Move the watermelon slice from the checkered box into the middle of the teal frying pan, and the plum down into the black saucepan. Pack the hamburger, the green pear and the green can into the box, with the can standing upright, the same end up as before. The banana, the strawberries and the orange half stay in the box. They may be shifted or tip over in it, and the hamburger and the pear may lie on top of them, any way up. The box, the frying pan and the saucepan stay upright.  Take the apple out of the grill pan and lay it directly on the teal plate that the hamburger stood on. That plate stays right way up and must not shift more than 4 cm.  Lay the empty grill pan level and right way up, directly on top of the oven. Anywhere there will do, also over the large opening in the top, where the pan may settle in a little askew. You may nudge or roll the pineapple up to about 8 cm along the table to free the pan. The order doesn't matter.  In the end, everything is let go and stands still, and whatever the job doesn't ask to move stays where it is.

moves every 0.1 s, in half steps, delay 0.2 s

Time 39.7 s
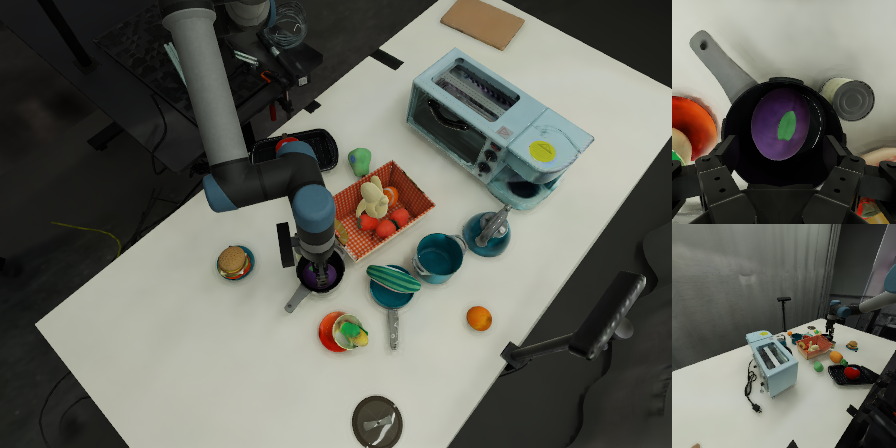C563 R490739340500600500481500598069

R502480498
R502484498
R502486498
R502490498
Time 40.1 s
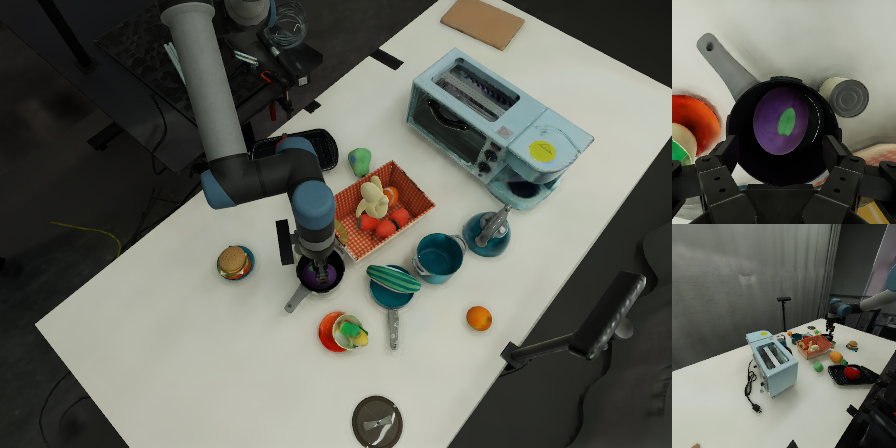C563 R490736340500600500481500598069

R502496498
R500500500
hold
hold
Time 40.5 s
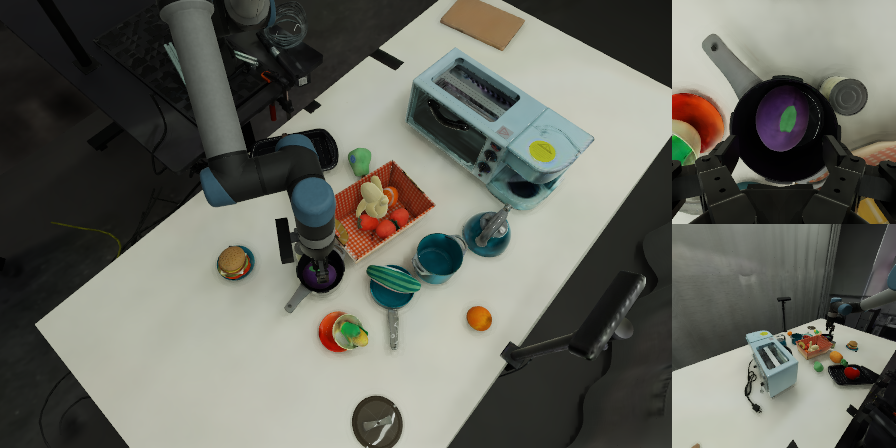C563 R491735339500600499481501598069

hold
R500504502500502500500
R495506505502510500500
R492508510502522500500
R486512517502536500500
R480514524500550500500
R475516531500564500500
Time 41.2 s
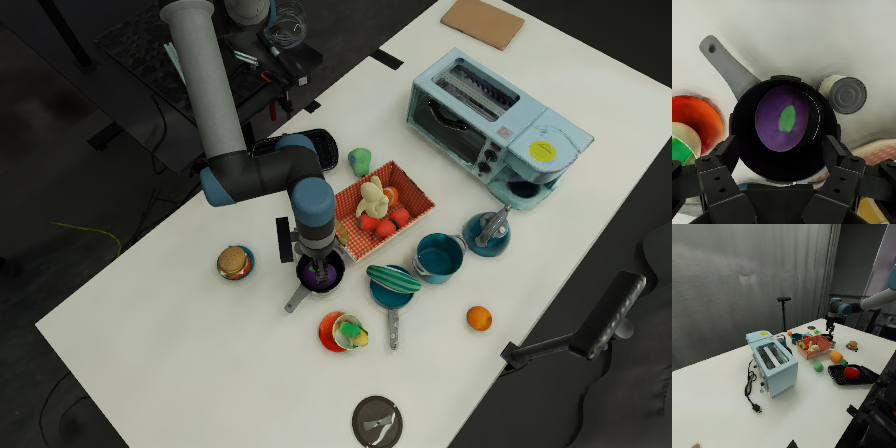C563 R490736340500600500487500599069

R469518536500574500500
R467520540500582500500
R464520543500586500500
R463520545500590500500
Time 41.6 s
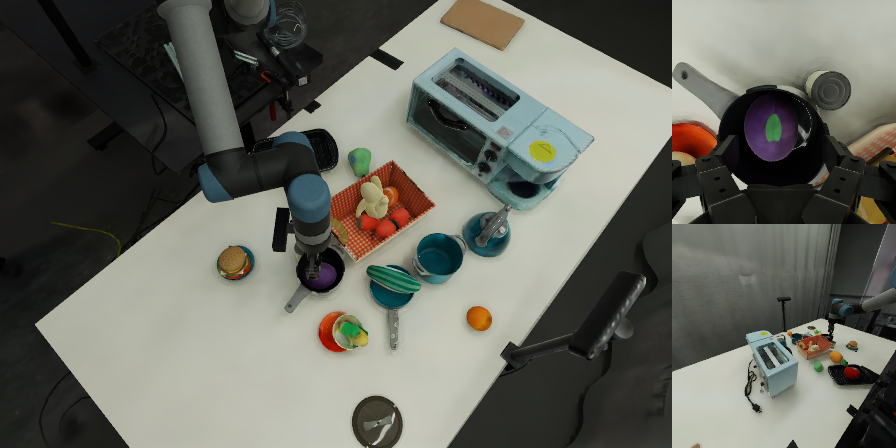C563 R487738344500600500514500599069

R463520545500588500500
R465520546500586500500
R468518542500580500500
R471516539500570500500
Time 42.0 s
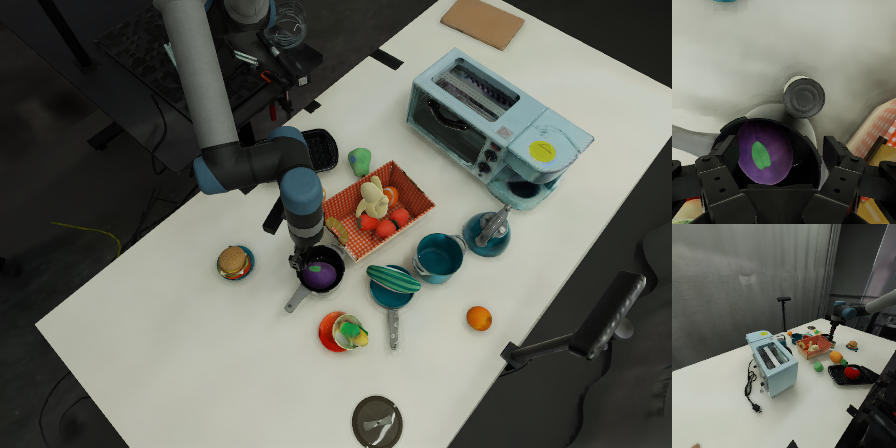C563 R483740349500600500549500587069

R475512531500558498500
R480508524500542498500
R486506515500528498500
R492504508500516500500
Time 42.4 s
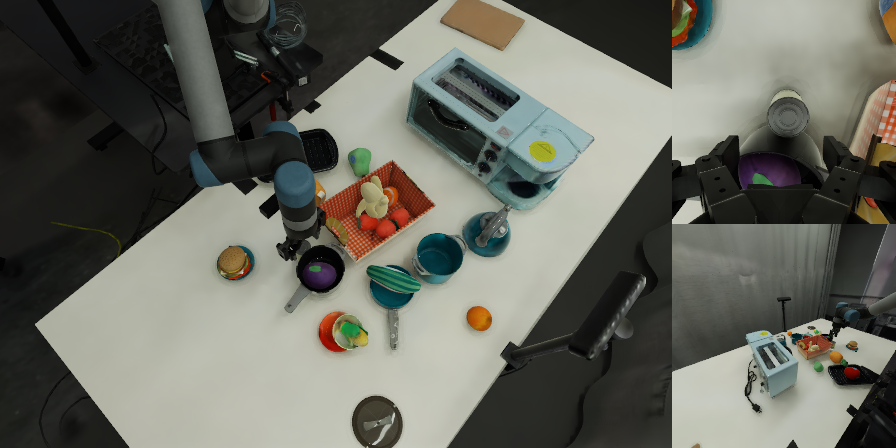C563 R480742354500600500571500570069

R495502505500508500500
hold
hold
hold
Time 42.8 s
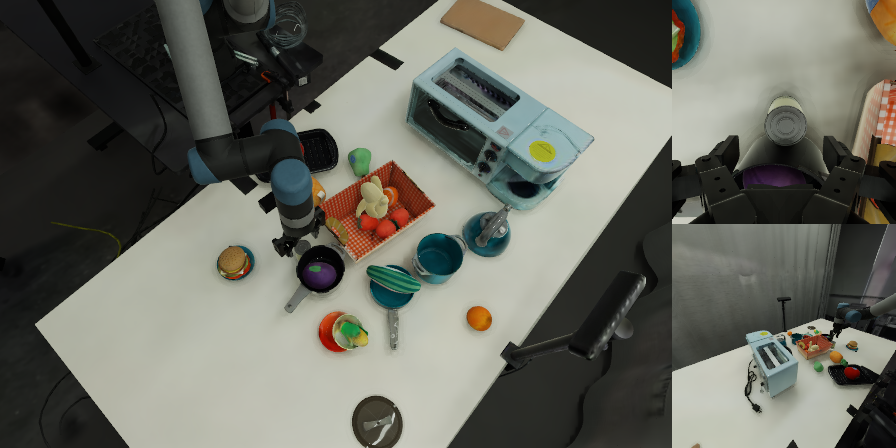C563 R479742355500600500575500566069

hold
hold
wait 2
R499510504502506500487
R500522510502512500487
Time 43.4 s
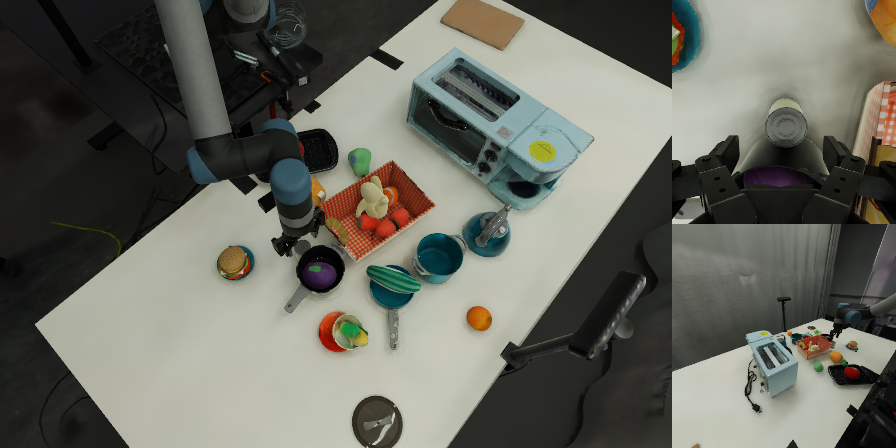C563 R479742355500600500576500565069

R499532514502518500487
R498540518502520500490
R499548514502516500500
R499552512502510500500
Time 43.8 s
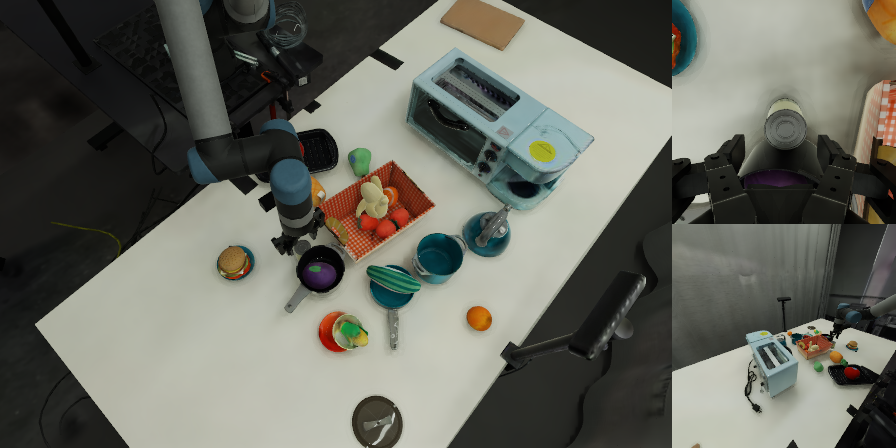C563 R479744356500600500579500561056

R500556508502506500500
R501550506
R501542504
R501536504
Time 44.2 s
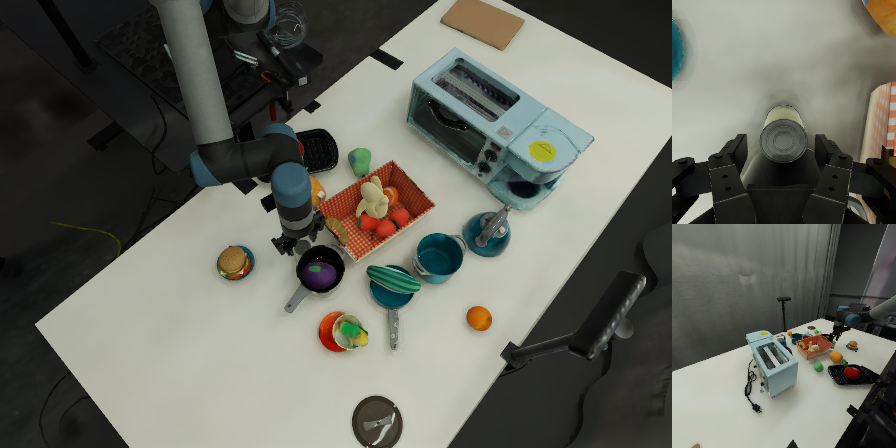C563 R479749357500600500582500558056

R501528504
R501520504
R501516504502500500460
R501512504502500500460
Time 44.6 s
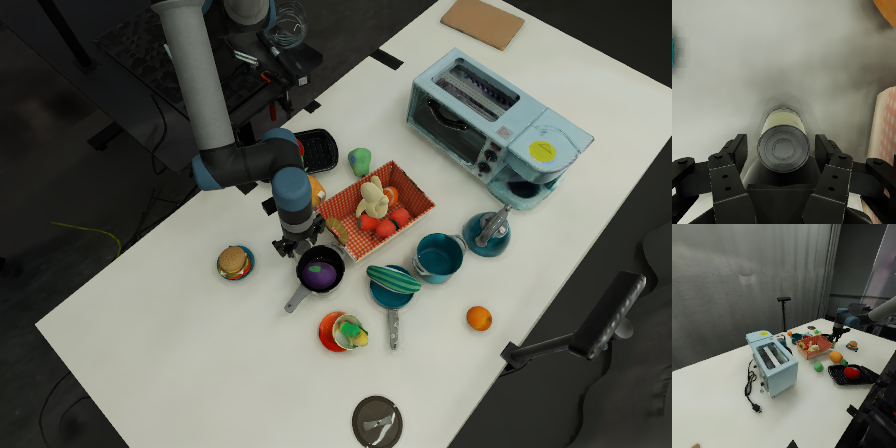C563 R479752357500600500582500558056

R501512504500500500460
R501510504
R501510504500500500460
R501504506502500500460
